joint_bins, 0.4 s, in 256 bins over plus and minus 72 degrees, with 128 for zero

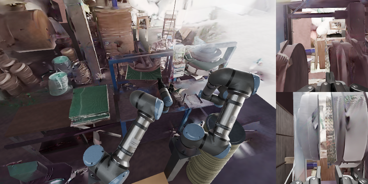R joints -135 -133 -109 61 125 90, 509 -785 276, 99 -17 0, 0 0 -100, 27. L joints -138 -153 -73 45 133 90, 601 -293 223, 100 -10 0, 0 0 -100, 2. Camera -334 135 1013, 70 -17 -69, -23 -97 0

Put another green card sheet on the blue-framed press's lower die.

128 128 128 128 128 128 79 128 128 128 128 128 128 0
